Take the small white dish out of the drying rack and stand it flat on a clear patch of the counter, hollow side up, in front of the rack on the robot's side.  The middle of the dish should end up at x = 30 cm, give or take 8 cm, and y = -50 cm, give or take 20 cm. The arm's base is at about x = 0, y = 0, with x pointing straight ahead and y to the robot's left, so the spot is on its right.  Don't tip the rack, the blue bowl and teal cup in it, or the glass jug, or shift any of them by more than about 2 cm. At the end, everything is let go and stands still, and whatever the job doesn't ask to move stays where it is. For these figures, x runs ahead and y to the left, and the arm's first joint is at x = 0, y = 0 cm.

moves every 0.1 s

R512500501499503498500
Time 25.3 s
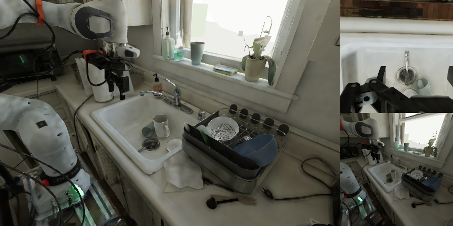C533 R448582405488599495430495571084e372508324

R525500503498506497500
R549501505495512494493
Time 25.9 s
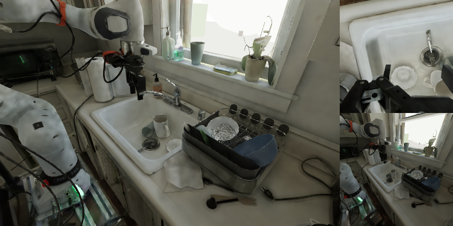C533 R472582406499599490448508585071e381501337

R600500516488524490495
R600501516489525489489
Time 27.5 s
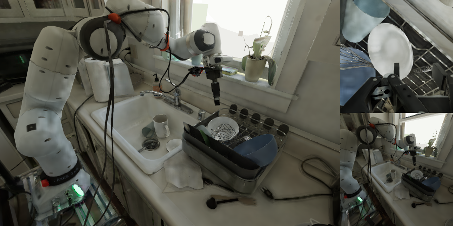C533 R560598418514589457522539589048e449519384

R506492500498503500500
R504492499498502500500
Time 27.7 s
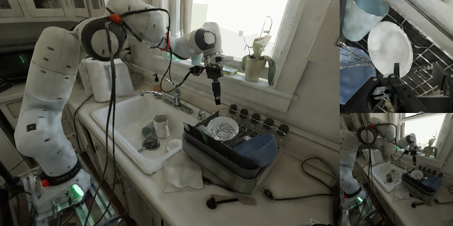C533 R561597418514589457523539589048e450520384

R503494499498502500500
R503497499
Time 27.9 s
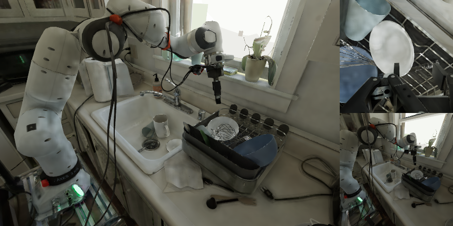C533 R561596418514589457524540589048e450520385

R502499500
hold
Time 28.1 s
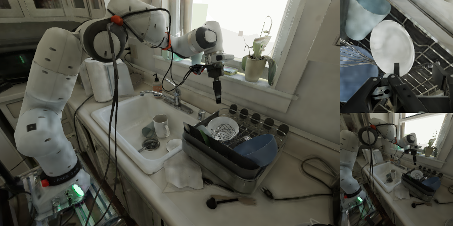C533 R561596418513589456524540588048e451521385

hold
hold
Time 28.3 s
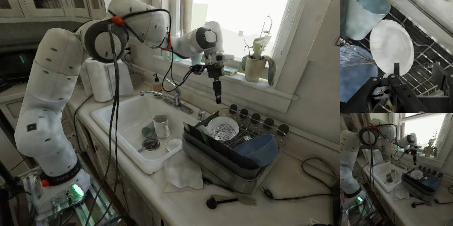C533 R562596418513589455524541588048e451521385

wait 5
R502510497
R505520494500500501500
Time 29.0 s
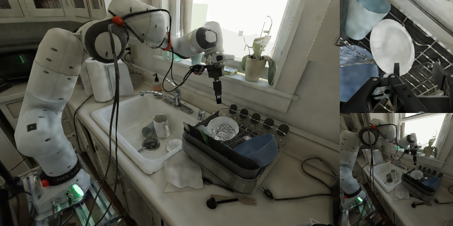C533 R562596418513588455525541588048e451522386

R508536488
R512549485501499502500
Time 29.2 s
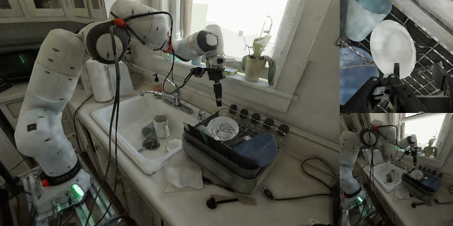C533 R562600416512588454525542587048e453523386

R512549484
R511544485
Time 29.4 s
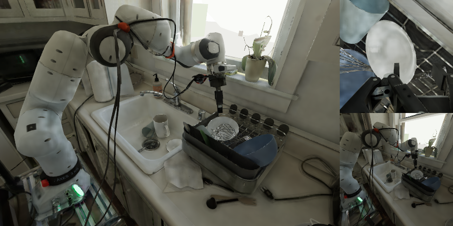C533 R564608413511588453524543587048e454525386

R508534488503498499500
R505525490503498499500
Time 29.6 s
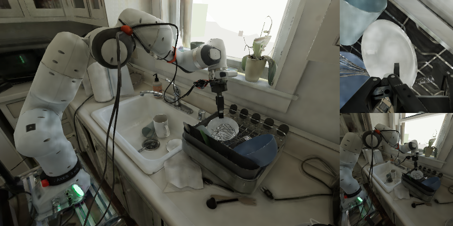C533 R565613411511588453524543587048e456526386

R503516495503498499460
R502510497502498499460
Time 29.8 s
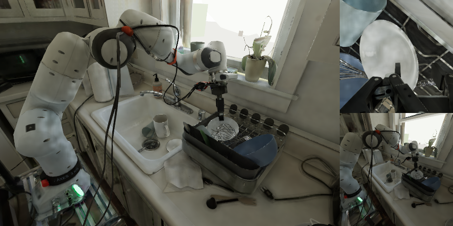C533 R565614410510588453524543587040e456526386

R502506499502498499460
R502505500502498499464
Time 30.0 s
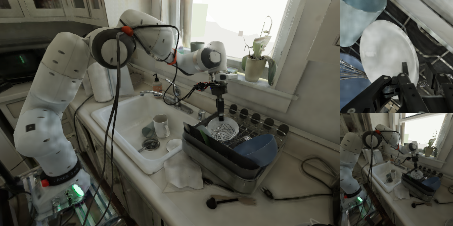C533 R565614410510588453524543587022e456526386

R502505500503498499474
R502505500503498499483
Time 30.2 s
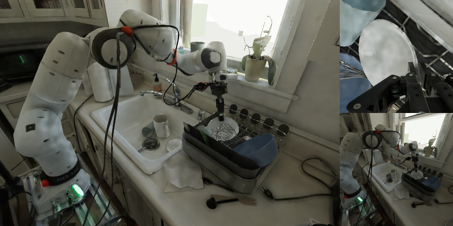C533 R566615410511588454524543587006e456526385

R501505499502499499492
R499503499
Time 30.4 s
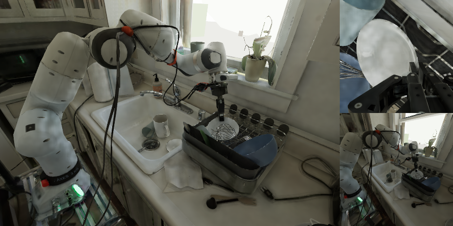C533 R566615410512588454524542587005e456526385

R499503500
R499503500
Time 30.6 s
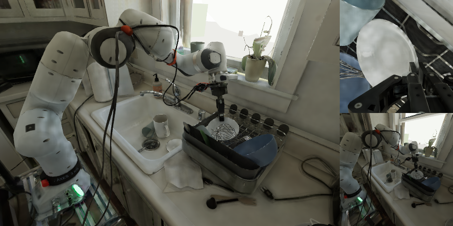C533 R566615410512588455524542588005e455525385

R499503500
R499503501
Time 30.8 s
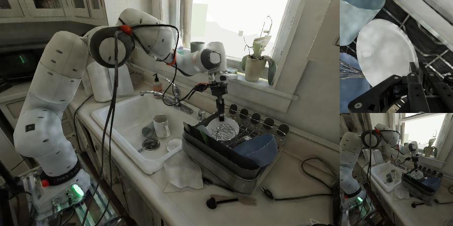C533 R566615410512589455523541588005e455525385

R499503501
R499503501
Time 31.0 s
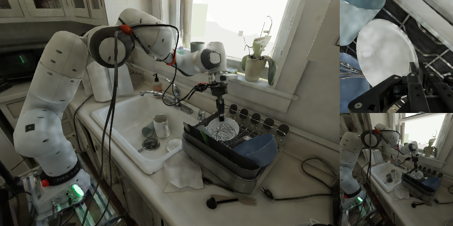C533 R566615410513589455523541588005e455525384

R499503501
R499503501
R499503501
R499503501
R499503501
R499503501
R499503501
R499503501
R499503501
R499503501
R499503501
R499503501
R499503501
R500495504
R501487508
R502470512500499501496
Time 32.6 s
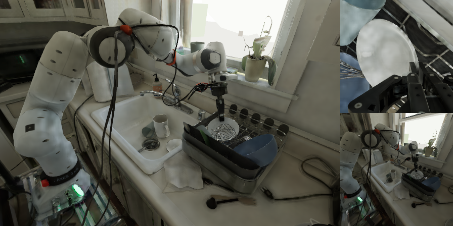C533 R566615410513589455523541588005e455525384

R503453517
R500428515499496501496
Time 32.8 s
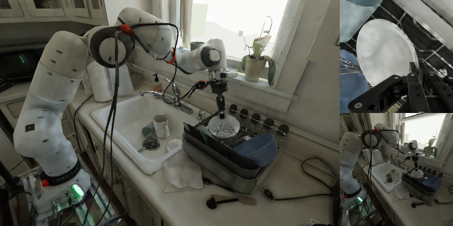C533 R567611413514589456523540589005e455524385

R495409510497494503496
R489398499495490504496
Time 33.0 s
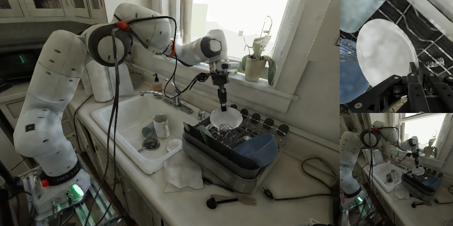C533 R568600414516589457520540589004e453523384

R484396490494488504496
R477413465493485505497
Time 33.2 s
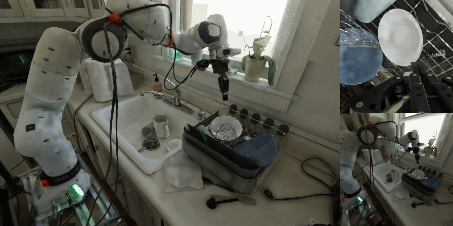C533 R567586413518588456514542590001e450519383

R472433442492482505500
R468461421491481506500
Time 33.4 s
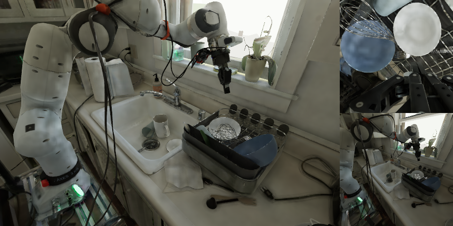C533 R564576406521587455505545589001e445514379

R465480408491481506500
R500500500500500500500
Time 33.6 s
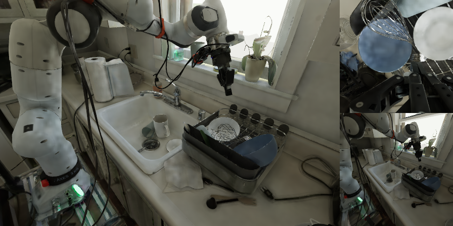C533 R562574393523586453498548587001e439508374

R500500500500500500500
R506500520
